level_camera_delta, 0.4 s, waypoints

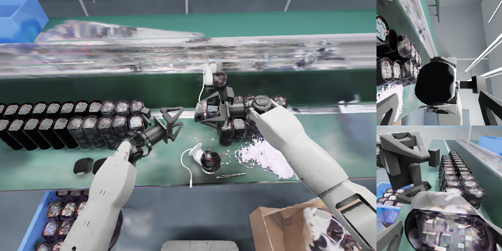R 52 561 421, -99 11 -1, -2 -2 100, 85. L -34 551 390, 75 5 66, 7 -100 0, 89. Base. Head 0 58. Camera 834, -1 84 54, 100 1 0

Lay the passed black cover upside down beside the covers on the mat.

R488496498498503510483 L512499506500499493501 B500500500
